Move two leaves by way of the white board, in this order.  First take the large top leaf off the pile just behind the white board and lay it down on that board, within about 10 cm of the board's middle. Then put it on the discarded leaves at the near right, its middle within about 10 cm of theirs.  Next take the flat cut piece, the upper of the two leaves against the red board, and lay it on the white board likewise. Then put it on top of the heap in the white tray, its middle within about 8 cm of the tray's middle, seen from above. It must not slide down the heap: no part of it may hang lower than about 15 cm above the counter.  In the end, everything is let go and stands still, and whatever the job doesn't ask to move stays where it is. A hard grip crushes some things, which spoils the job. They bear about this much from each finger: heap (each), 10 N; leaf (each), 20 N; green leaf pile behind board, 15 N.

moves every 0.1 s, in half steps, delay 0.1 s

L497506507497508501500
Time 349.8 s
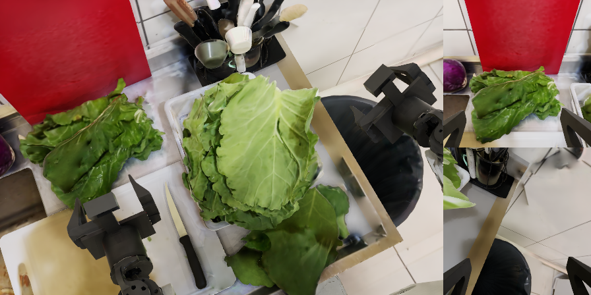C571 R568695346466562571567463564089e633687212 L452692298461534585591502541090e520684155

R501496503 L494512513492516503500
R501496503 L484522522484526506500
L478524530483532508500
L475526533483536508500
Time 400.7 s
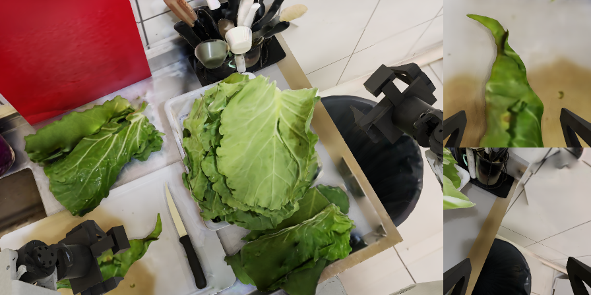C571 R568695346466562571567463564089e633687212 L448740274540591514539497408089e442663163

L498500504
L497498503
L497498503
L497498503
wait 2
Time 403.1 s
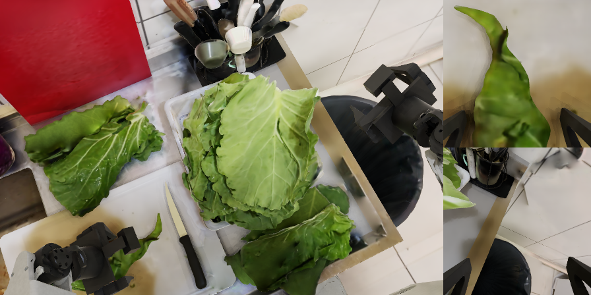C571 R568695346466562571567463564089e633687212 L451748275539591515542497409087e446667164

L502500501500500500494
L503500499500500500494
L503500499500500500494
L503500499500500500494
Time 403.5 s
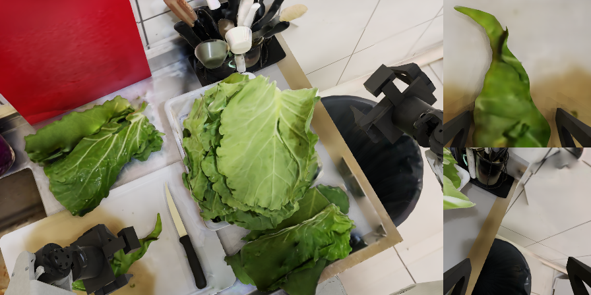C571 R568695346466562571567463564089e633687212 L450748275539591515542498409080e446667164

L500500500500500500495
L500500500500500500495
L500500500500500500507
hold
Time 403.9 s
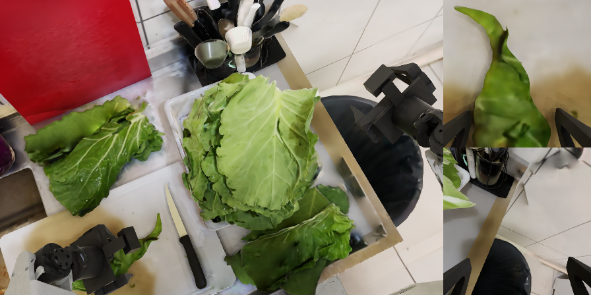C571 R568695346466562571567463564089e633687212 L450748275539591515542498409079e446667164

hold
hold
L505478504
L508454508499502502500
L515418515499506502500
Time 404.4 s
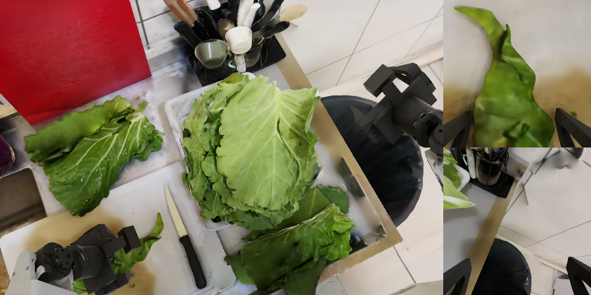C571 R568695346466562571567463564089e633687212 L452745275539591515542497409079e444666164

L513392521499508502500
L513378525499508502500
L512378527498508504500
L516382524498508504500
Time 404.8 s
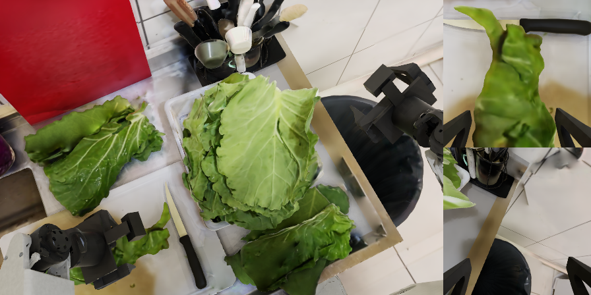C571 R568695346466562571567463564089e633687212 L456724279539592510537495407079e439662166

L518382525499508502500
L524384530499508502500
L530388537498508504500e449464552
L542396549500510504500e449466569
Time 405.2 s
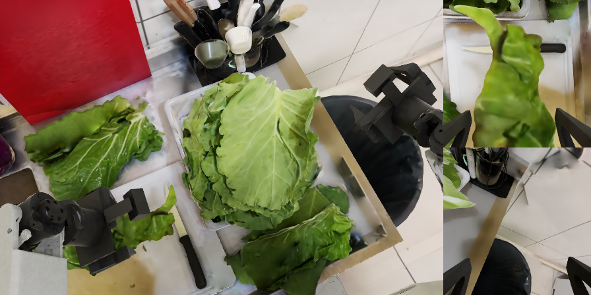C571 R568695346466562571567463564089e633687212 L461702284538592507533494406079e432658173

L552400551498510504500e455472585
L555412559498508504500e464480594
L564422560498508504500e471484598
L569430562498510504500e475484605
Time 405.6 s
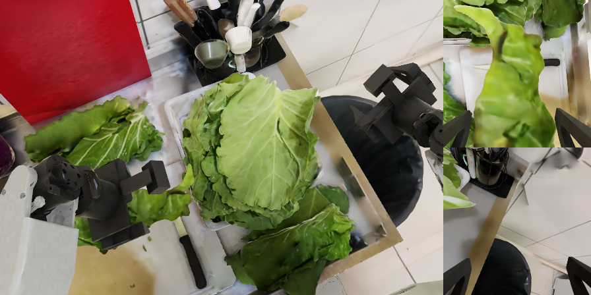C571 R568695346466562571567463564089e633687212 L469691291537593503529492405079e426654184

L552444551501508503500e475478583
L560452554501508503500e482484588
L564460558499506502500e490488596
L571464563499506502500e498492601
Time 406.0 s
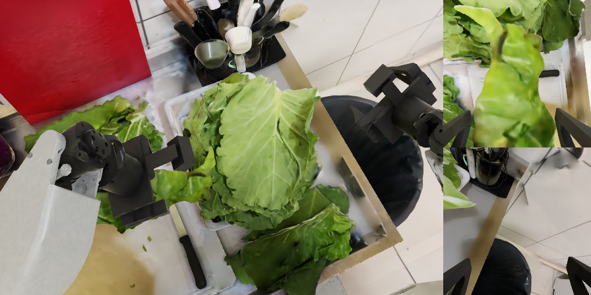C571 R568695346466562571567463564089e633687212 L479685298535593501526491404079e424652197

L551472548e493488577
L550478550502506501500e499488578
L552484551502506501500
L557488555501504503500
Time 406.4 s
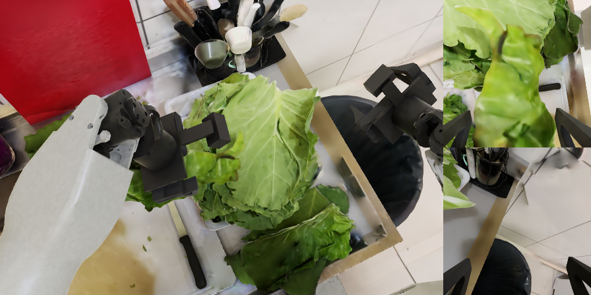C571 R568695346466562571567463564089e633687212 L490682306535594499522491403079e424651210

L542492535e504488556
L543492531498504499500e500482556
L538490538
L547488557501502503500
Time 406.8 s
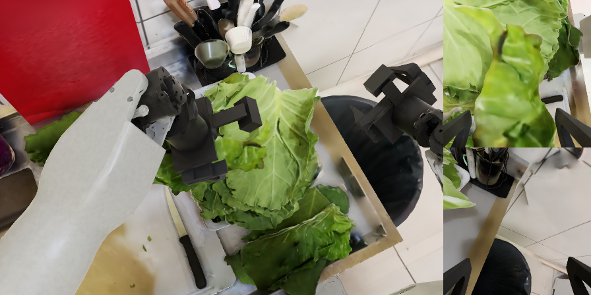C571 R568695346466562571567463564089e633687212 L499683312534594496520488403079e426650222

L543492536e509486556
L547498529498506499500e508482553
L543498536
L548496551502502501500
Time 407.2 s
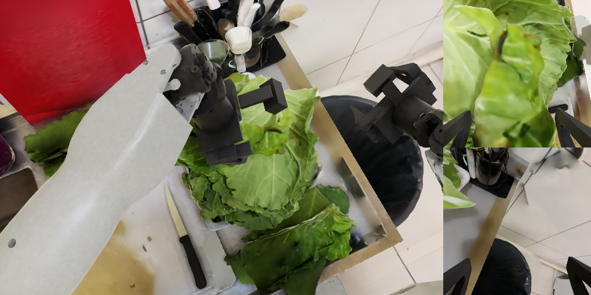C571 R568695346466562571567463564089e633687212 L508683319533594494518487402079e429649234

L545496532e517488551
L534512517e508486536
L520516515
L515514522
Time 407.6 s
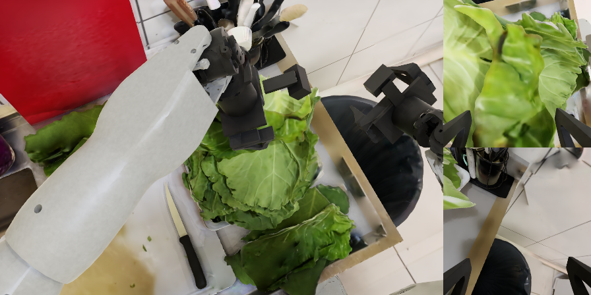C571 R568695346466562571567463564089e633687212 L516685324534594494516488402079e433648242

L520514513500502500500
L518514508e507494518
L513512506e502490516
L508506508
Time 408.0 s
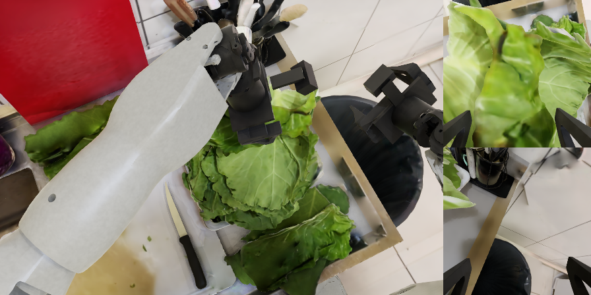C571 R568695346466562571567463564089e633687212 L520689325533594493515488402079e435649244

L508502512
L511506509
L513508506
L507504503
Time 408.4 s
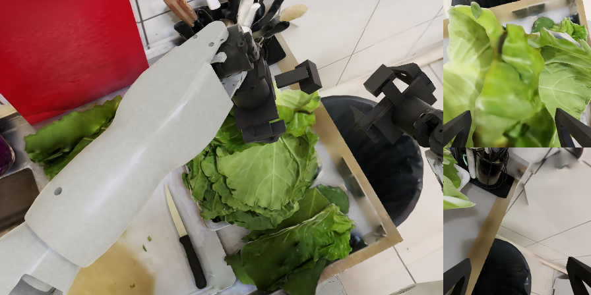C571 R568695346466562571567463564089e633687212 L521689327533594494515489402079e436648246

Le499492506
hold
hold
L496498500
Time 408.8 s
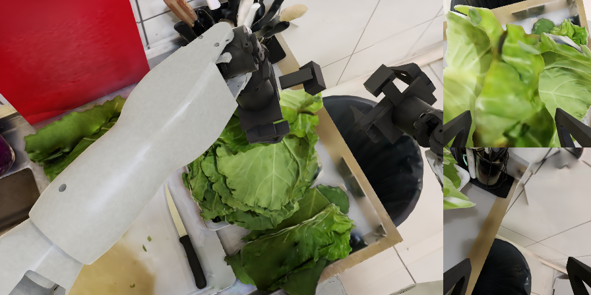C571 R568695346466562571567463564089e633687212 L522690327533594494515488402079e436648247

L496498500
hold
hold
hold
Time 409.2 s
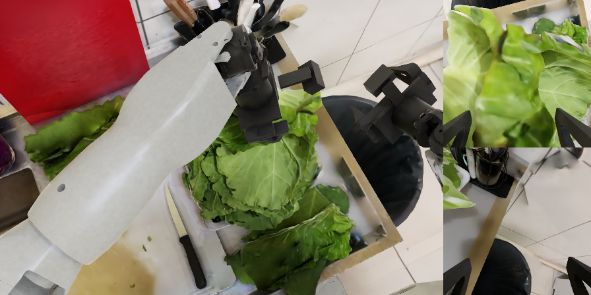C571 R568695346466562571567463564089e633687212 L522689327533594494515488402079e436648247

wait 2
L501506498
L499512497
L500512496
L499514497
L499518497
L501512498
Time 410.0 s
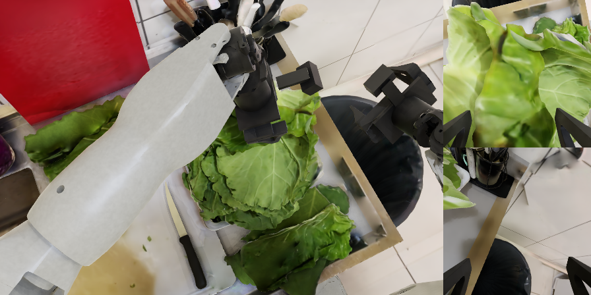C571 R568695346466562571567463564089e633687212 L521691328533594495516489402079e436648246

L501512498
L503514499
L503514499
L503508499
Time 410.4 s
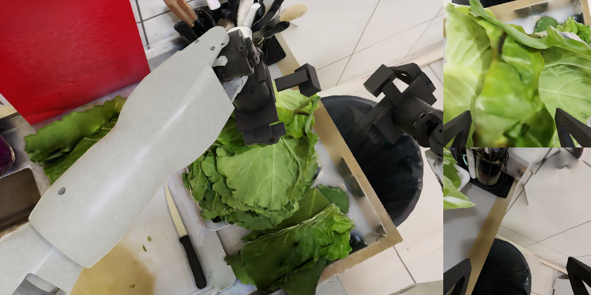C571 R568695346466562571567463564089e633687212 L521693327533594494516489402079e436649246

L503504499
hold
hold
L502502501499502502514
